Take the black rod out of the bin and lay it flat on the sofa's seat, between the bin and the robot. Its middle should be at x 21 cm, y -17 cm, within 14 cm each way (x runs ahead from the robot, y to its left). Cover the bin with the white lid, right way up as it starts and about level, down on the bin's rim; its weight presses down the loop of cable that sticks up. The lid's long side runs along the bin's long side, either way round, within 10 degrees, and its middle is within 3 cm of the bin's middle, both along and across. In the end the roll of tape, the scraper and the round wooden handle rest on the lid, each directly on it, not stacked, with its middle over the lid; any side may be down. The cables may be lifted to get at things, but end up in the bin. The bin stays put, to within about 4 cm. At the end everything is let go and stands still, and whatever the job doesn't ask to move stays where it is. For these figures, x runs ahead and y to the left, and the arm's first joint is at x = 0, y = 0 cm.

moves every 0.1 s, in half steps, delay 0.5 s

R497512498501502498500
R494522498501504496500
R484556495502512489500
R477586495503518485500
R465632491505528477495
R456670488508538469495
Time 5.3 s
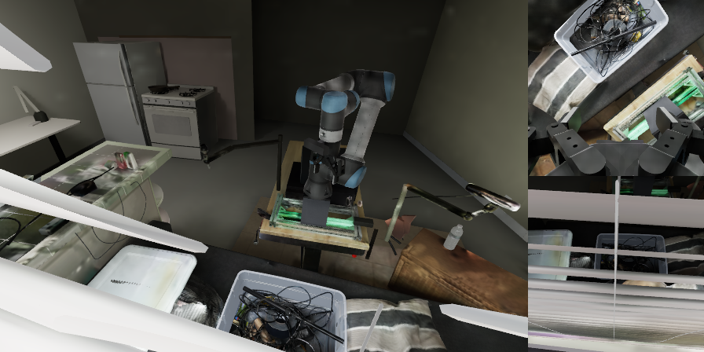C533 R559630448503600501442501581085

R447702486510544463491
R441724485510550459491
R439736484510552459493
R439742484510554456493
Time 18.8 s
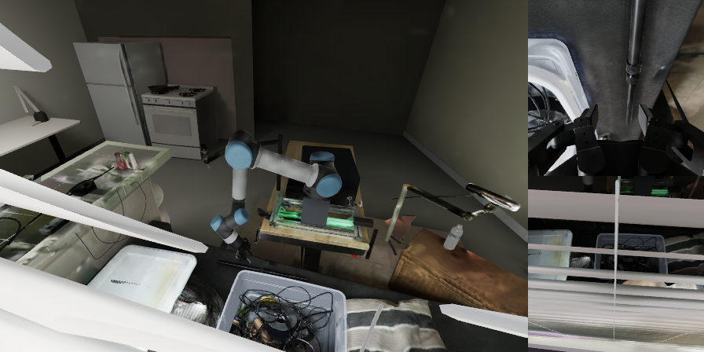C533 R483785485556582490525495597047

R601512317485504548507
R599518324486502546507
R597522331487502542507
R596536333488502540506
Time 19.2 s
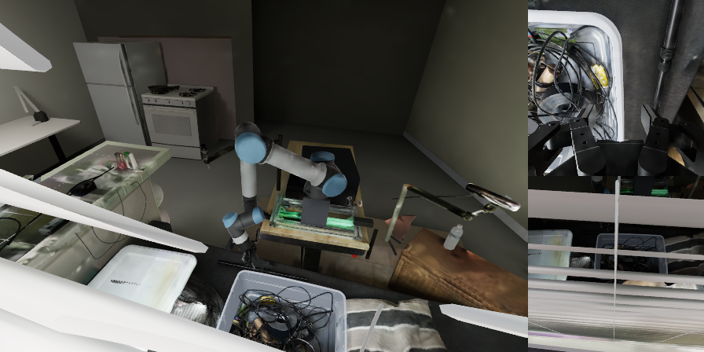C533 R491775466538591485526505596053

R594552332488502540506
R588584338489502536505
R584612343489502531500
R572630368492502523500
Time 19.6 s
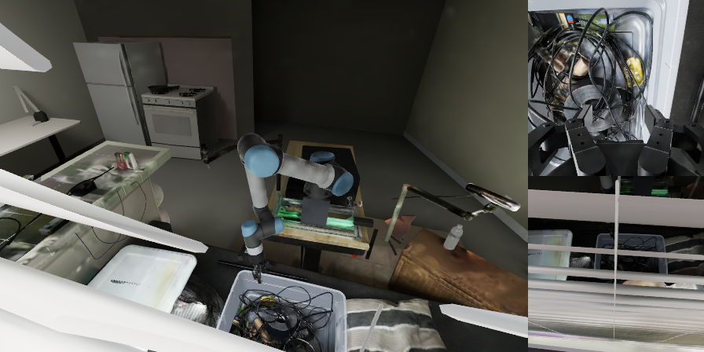C533 R502776444518596479525516596060

R561642392493502517500
R546624423496500509500
R532602447497500505500
R518568469
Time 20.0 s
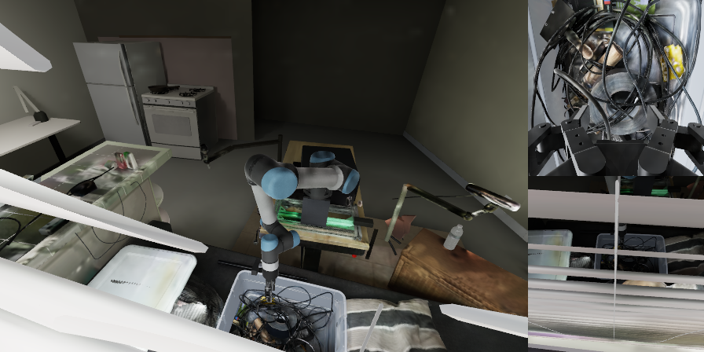C533 R512783424503597475522524594066

R511540483
R505520492
R502508497
hold
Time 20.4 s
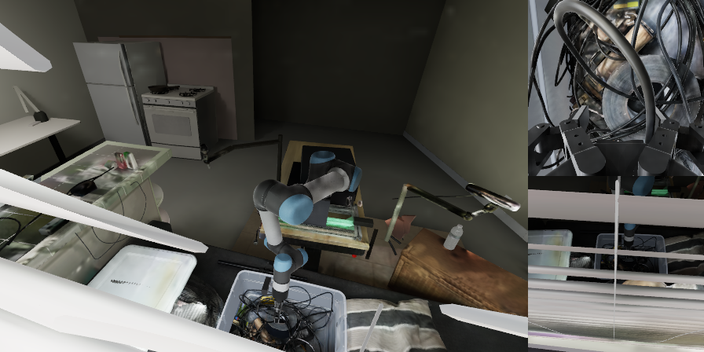C533 R520798410495596472521528594067

hold
hold
hold
R499510497
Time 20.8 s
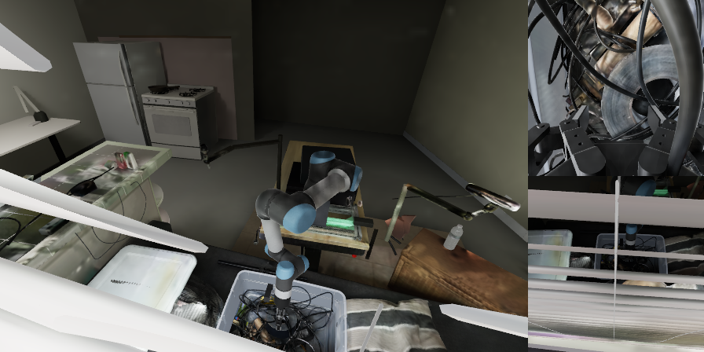C533 R522805407494596471521529593067

R497522493
R494544487502500501500
R493560481
R493564481
R495562482504500501500
R497550486
R498540489
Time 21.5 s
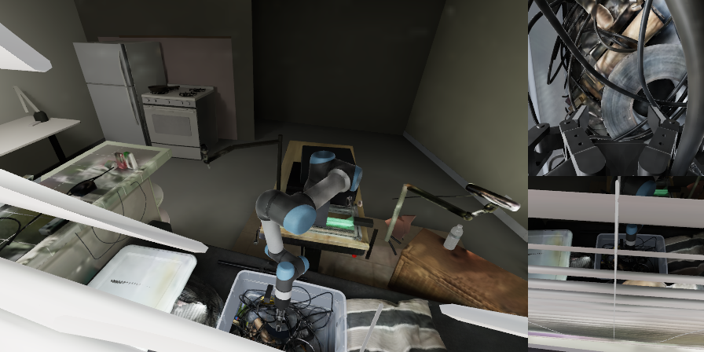C533 R521806407494596471521529593067

R499528494503500499460
R499520497500500500460
R500512500500500500460
R500506500
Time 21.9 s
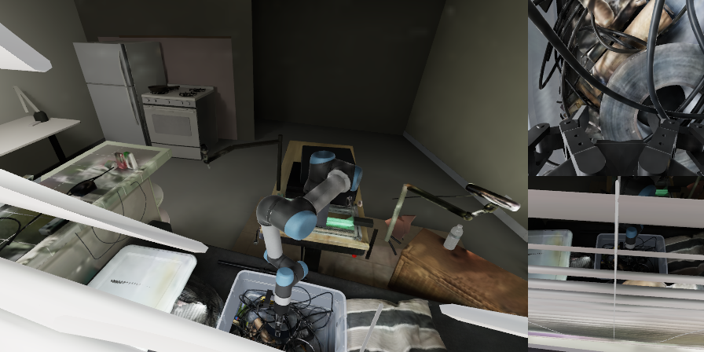C533 R521813404493596472520529594067

R500502500500500500460
R502496501500500500460
R501490503500500500460
R502484504500500500460
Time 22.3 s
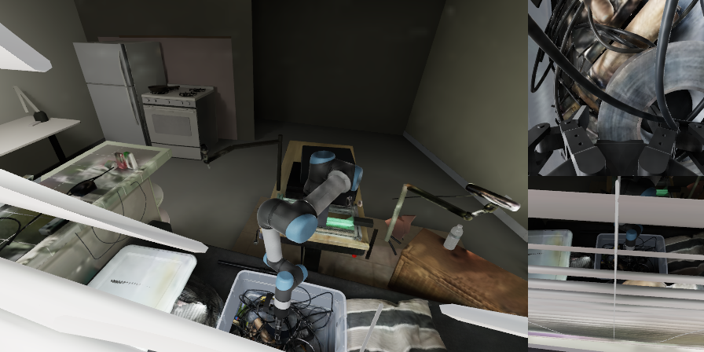C533 R520817403493596473520528594059

R502468508
R501454510
R501446510
R498442511
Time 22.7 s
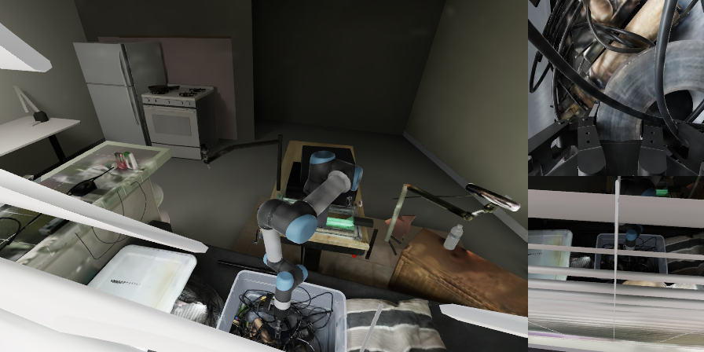C533 R520817403493596473520528594040

R497454508
R495466504
R494476501
R494484498
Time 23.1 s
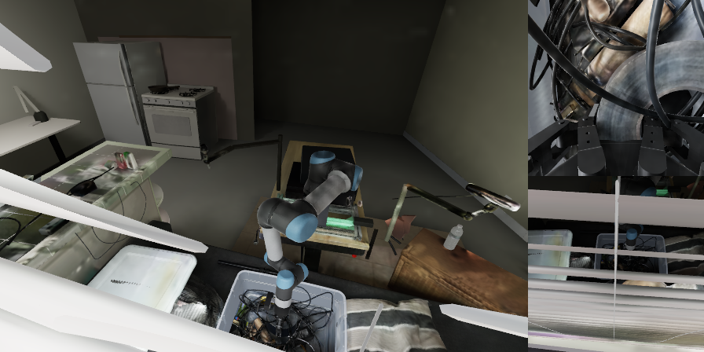C533 R521815405493596473520528594040

R493488496
R493490496
R495494497
R497496498
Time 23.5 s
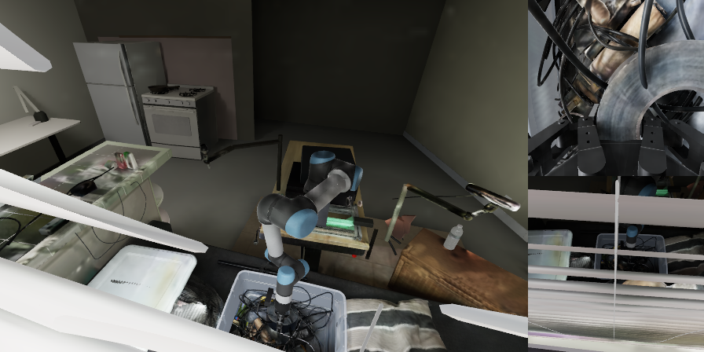C533 R522810406493596473520527594040

hold
hold
hold
hold
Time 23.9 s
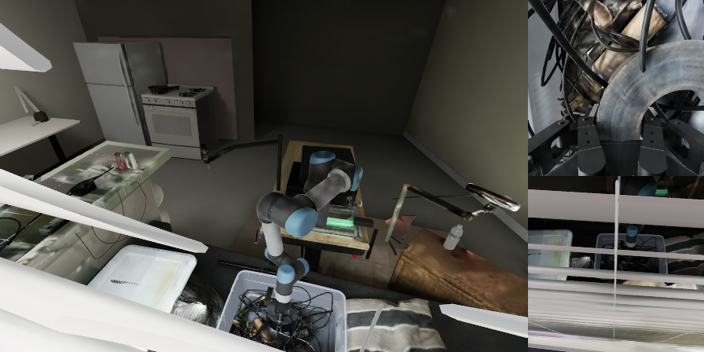C533 R521809406493596473520528594040

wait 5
R501490503
R498478506503498499490
R496442514506492499490
R493408522508488498490
R487372530510482499490
R484346535512478500490
R466332552514474500490
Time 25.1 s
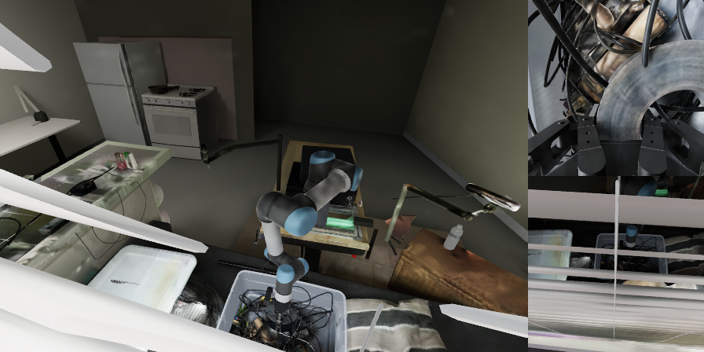C533 R521808406493596473520528594040

R449324570516472501490
R418346599517470499490
R390372627517470499490
R364412648517472499490
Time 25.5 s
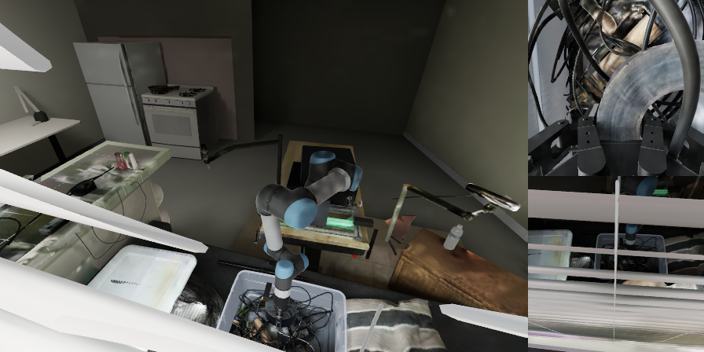C533 R520799408495597475516525595040

R345444659516472498490
R333468666514474500490
R328482670514476500490
R332490660513478499490
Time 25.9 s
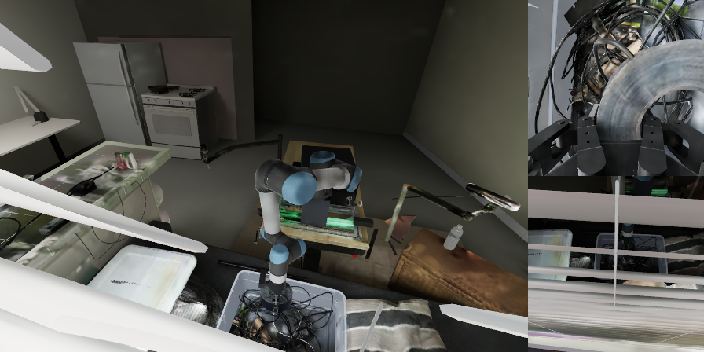C533 R514779415497598481505519598040

R338494652513478499490
R330500649512478500490
R323504649512478500490
R311512653512478500490
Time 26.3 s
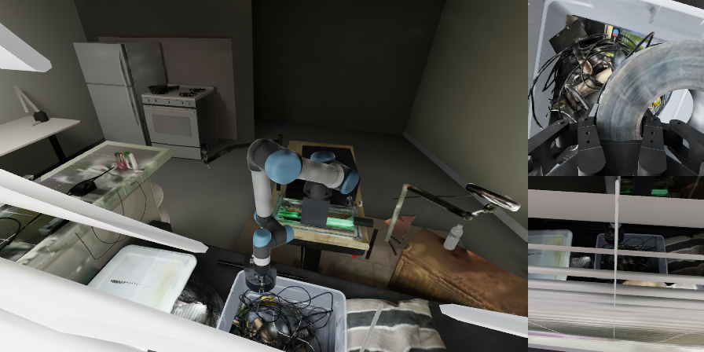C533 R497771433499599487494513599040

R302516655512480500490
R298526654512480500490
R296534653510482499490
R296542650510484499490
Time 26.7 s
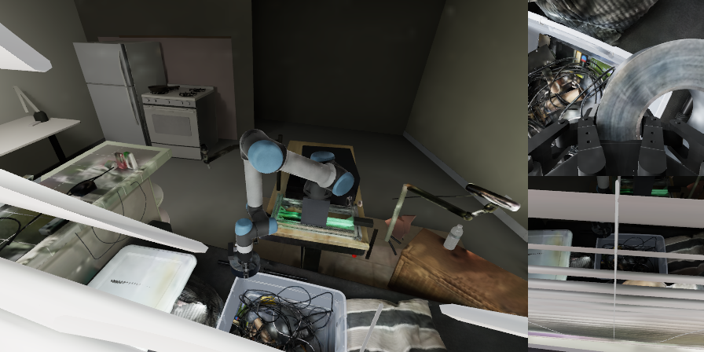C533 R477771452501600492484508598040

R296548646510484499490
R304552637508486498490
R312556625508488498490
R310560622508488498490
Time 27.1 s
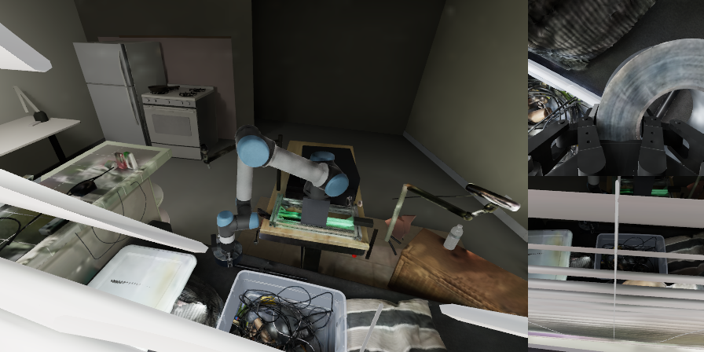C533 R454773469501600497476503597040

R304564620508488498490
R303582614507488500490
R302596612506490499490
R327626595506492499490
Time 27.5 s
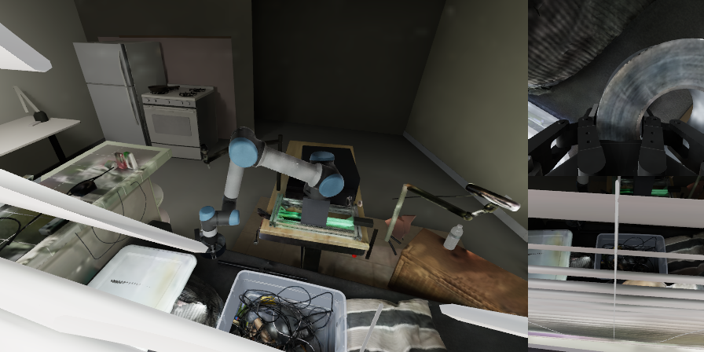C533 R429778486501600501469500595040

R352650580503494499490
R386662561
R413666545
R441648531
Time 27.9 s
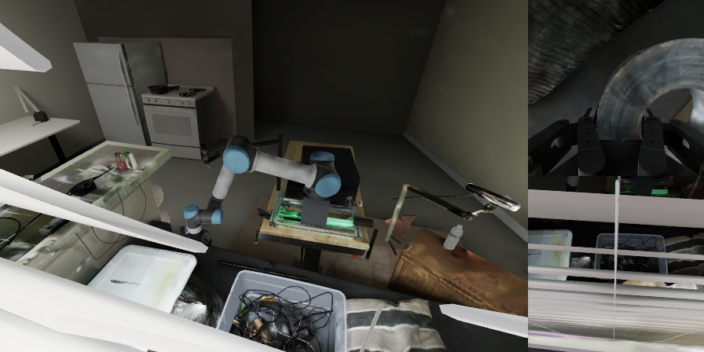C533 R406786500501600504465497593040

R461628522
R478600515
R489580509
R496556507
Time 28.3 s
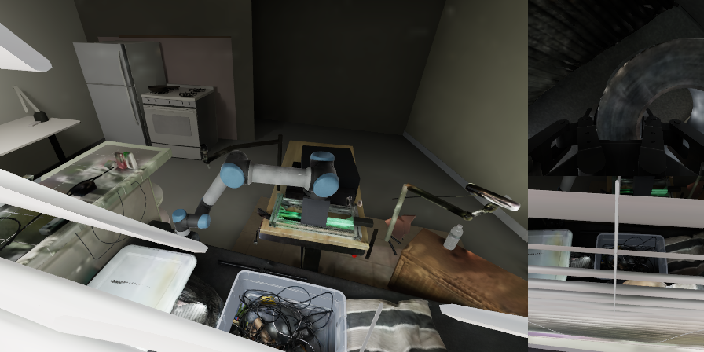C533 R387802509501600505462496592040

R499536504
R501522503
R501514503
R501506503501500498528
